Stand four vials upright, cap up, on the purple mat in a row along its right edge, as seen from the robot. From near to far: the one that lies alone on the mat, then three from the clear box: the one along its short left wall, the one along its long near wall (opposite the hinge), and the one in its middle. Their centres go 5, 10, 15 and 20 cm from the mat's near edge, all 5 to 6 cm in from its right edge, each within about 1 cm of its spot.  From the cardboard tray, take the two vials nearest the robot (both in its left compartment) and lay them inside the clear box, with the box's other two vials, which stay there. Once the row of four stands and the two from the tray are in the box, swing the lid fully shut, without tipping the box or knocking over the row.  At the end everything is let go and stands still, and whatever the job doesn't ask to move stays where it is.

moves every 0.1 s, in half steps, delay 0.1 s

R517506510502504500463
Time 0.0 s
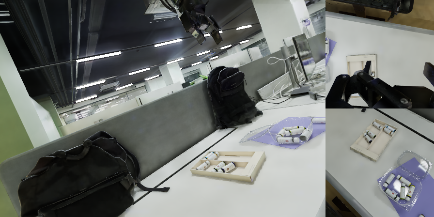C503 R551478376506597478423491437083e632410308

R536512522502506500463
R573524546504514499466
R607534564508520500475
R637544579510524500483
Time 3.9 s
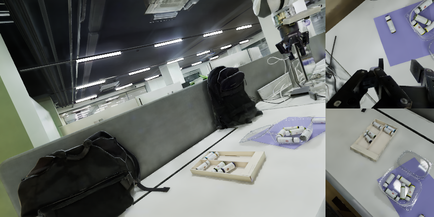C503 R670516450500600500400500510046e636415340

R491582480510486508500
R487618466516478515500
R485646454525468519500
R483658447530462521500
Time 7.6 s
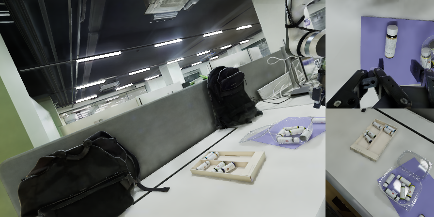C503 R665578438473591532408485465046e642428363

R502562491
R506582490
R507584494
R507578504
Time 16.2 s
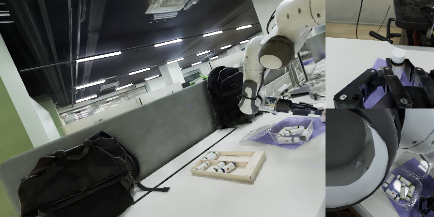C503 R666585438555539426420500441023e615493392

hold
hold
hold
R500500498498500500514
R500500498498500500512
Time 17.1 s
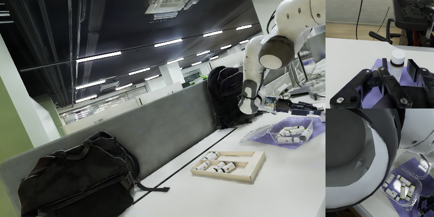C503 R666584439555539426419500441035e615493392

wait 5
R495482505
R493466512
R486446518503500503500
R483432523504502507500
R466436514520506524500
R453448503535510541500
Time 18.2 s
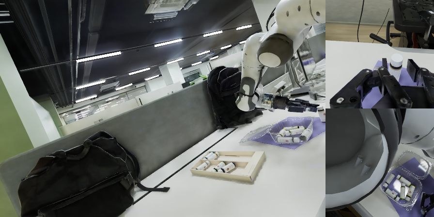C503 R665579441554541426419501441035e615489391

R432466484547516558500
R412476462554520567500
R395482442557520572500
R388488421557520572500
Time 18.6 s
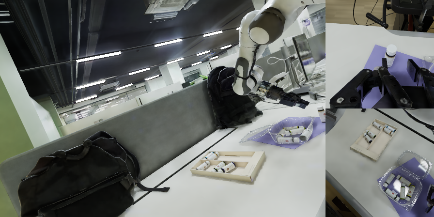C503 R658574448539568438417497444035e615468388

R387502392553518571500
R392518364548518570500
R398534346548518569500
R401540343547518567500
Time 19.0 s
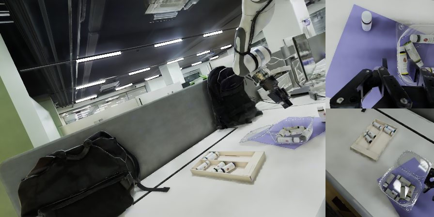C503 R640570450507593465417486446035e619442375

R406536352551518564500
R409520380556518558500
R419502415558516550500
R433494436556516542500
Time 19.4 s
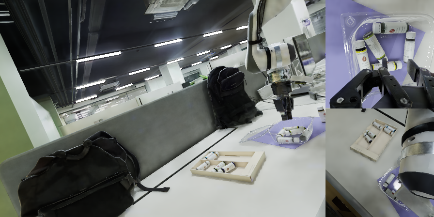C503 R621578434471595489420470448035e625429364

R459492452544512528500
R481496466535510516500
R505496478522508505500
R516494488514506499500
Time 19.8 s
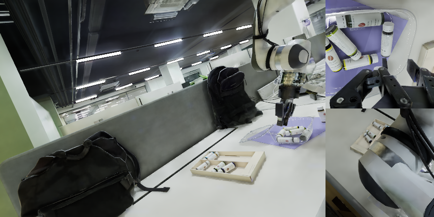C503 R610578427453588509424465445035e629425359

R523492492509504496500
R524492496507504496500
R526494496507506494500
R525494494505506495500
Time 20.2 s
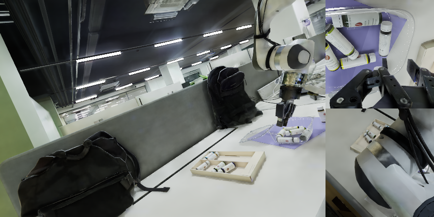C503 R609578427453587512424466444035e629424359

R521494493503504497500
R513494495
R510496498
R506500501
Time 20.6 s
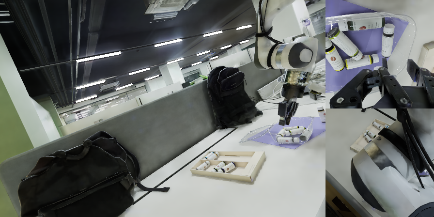C503 R612577426454588514423468445035e629423357

R502502501
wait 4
R498502500
R498502500
R498502500
R496502501
R496502501
hold
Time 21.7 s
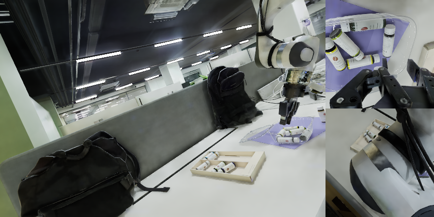C503 R613577426454588515422469445035e630423357

hold
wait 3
R501522498
R502542493
R502562491500502500500
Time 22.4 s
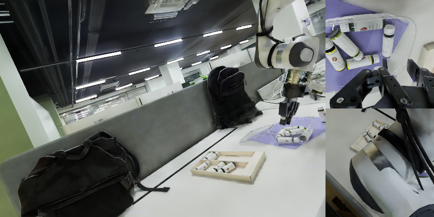C503 R612578426454588515422468445035e629424358

R502578491
R501574496
R500566502
R499552506
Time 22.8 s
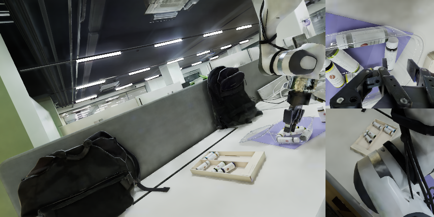C503 R612586423453587514422467446035e629428363

R498540509
R498530509
R499522506
R501516506
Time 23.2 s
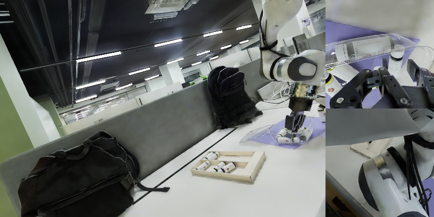C503 R612592423453587514422467446035e629432368

R501514504
R501510504
R501508504
R501506504
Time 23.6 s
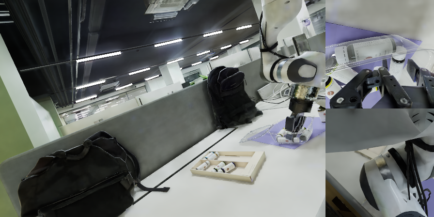C503 R612593423453587514422467446035e629433369

R501506504
R501506504
R500504502
R502504501
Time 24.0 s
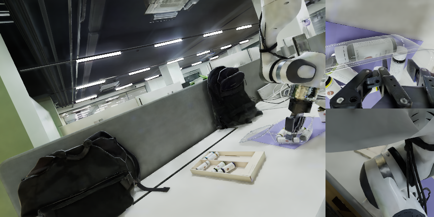C503 R611594424454588515422468446035e629433369

R504502501
R504500501
hold
hold
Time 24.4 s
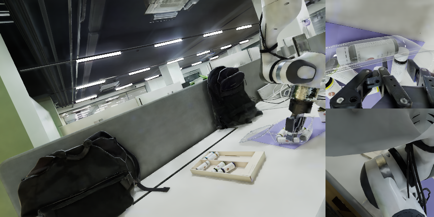C503 R612594424455588515422469446035e629434370

hold
hold
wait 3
R500498500500500500465
R500498500500500500465
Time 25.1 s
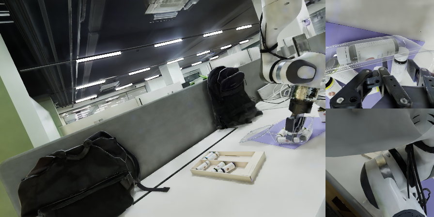C503 R612594424454588515422469446033e629434370

R500498500500500500468
R500498500500500500477
R500498500500500500477
R500498500500500500477
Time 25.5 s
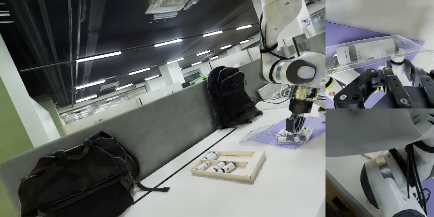C503 R612594424454588515422469446023e629433369

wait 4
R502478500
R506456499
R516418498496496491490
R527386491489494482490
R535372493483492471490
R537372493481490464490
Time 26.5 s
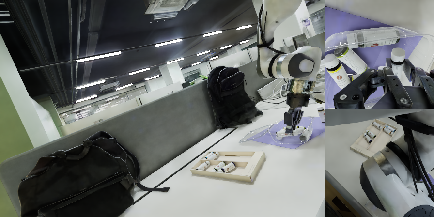C503 R615586426458590511422471444023e629429364

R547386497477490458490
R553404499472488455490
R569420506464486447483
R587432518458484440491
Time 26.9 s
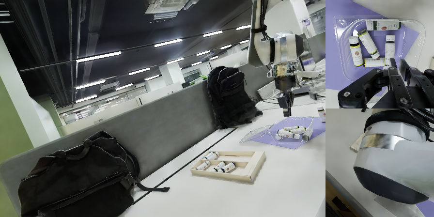C503 R622569429479598500422483440005e626420352

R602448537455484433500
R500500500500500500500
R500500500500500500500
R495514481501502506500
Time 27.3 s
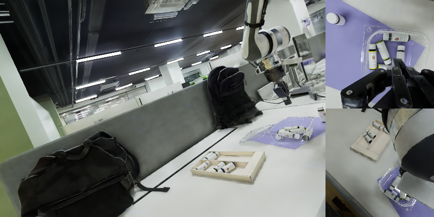C503 R629560433498599486424490435000e625420351

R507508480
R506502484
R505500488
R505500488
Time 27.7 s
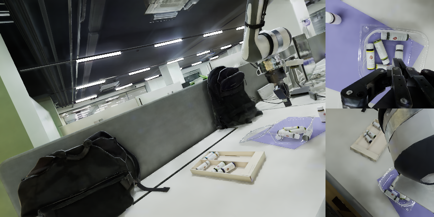C503 R628562432497599487424489436000e625420351

R505500488
R504500491
R501498494
hold
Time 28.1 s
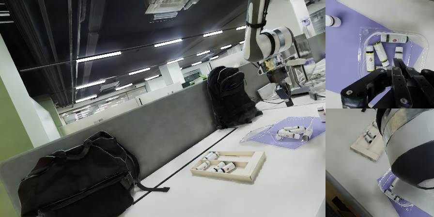C503 R629562431497599486424489436000e625419350

hold
hold
hold
hold
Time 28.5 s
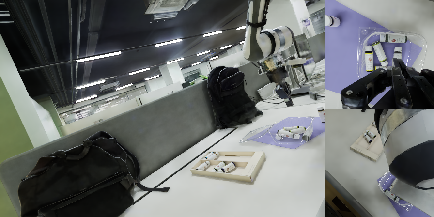C503 R629561431497599487424489436000e626419350

hold
R491514498513502509538
R480526495525504519538
R476536485536506530535
R474536478542506535527
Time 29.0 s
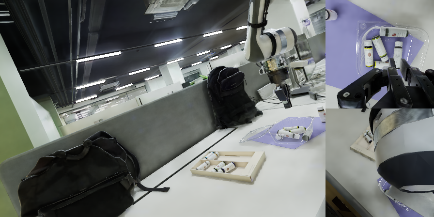C503 R626564432490599495424489436015e626419350

R480528478541506533519
R485522481540506529511
R485516487535504526500
R486510495528502520500
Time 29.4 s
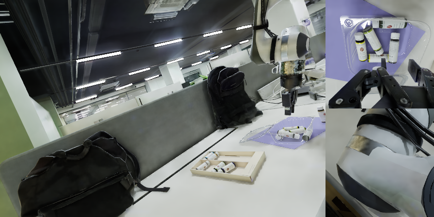C503 R623570429472595516423488438038e628419350

R484512502528504522500
R479524505533506527500
R470540505540506536500
R473548507535504535500
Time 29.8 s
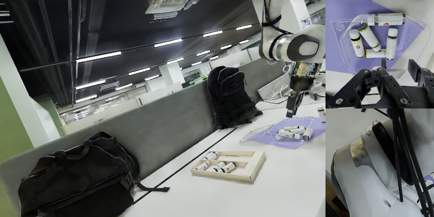C503 R621571426462587532421488440038e631419351

R481552513530504528500
R488538519521502518500
R489522521513500509500
R489508523508498506500
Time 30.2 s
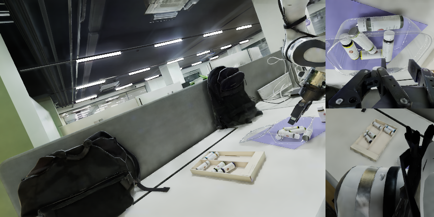C503 R620578424454577544421486440038e635422356

R490500525505498505500
R490498527505498505500
R492498525505498503500
R495502520
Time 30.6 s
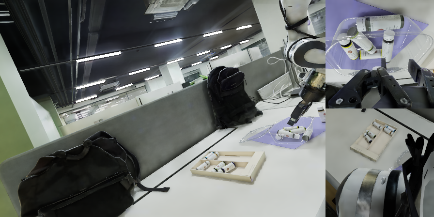C503 R619578425452575545421486440038e635423357

R497506511
R497508505
R496506501
R498504499
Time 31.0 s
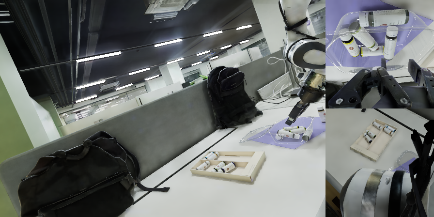C503 R619578427452574546422487439038e635424358

hold
hold
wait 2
R497520505
R495542512
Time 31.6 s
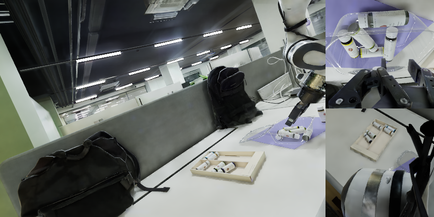C503 R618579427452575546422487439038e635425359

R493560512500502500500
R493572512
R494568508
R494558508e479544548
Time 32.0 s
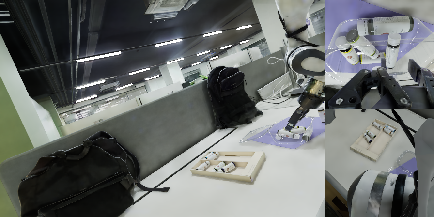C503 R617585428452574547421487440038e634428364

R496544507e474534535
R495532505
R495520503
R497514503
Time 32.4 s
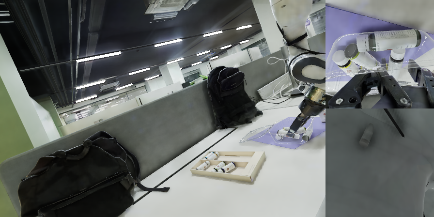C503 R617592429452575546421487440038e632433370

R500508502e483508506
R500506502e485506506
R500504498
R495504497
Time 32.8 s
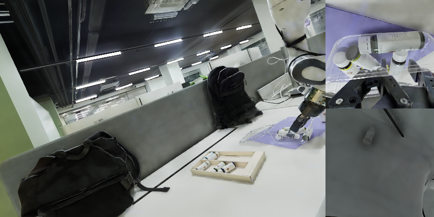C503 R617592430452575547421487440038e630434370

R497504497
R500504498
hold
hold
